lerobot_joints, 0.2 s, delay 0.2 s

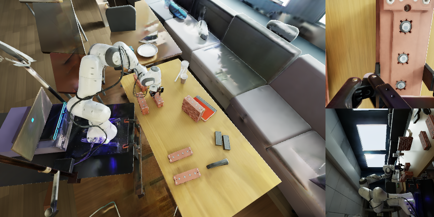R joints 66 41 -20 -122 32 157 88, 410 369 60, 0 0 -100, 94 35 0, 61. Camera 379 -481 1173, 6 53 -84, 100 -10 1
{"j1.pos": 65.8, "j2.pos": 40.6, "j3.pos": -20.4, "j4.pos": -121.7, "j5.pos": 31.9, "j6.pos": 156.5, "j7.pos": 88.2, "grip.pos": 68}

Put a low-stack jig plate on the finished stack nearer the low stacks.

{"j1.pos": 64.1, "j2.pos": 32.2, "j3.pos": -24.7, "j4.pos": -130.0, "j5.pos": 30.0, "j6.pos": 155.8, "j7.pos": 79.3, "grip.pos": 23}
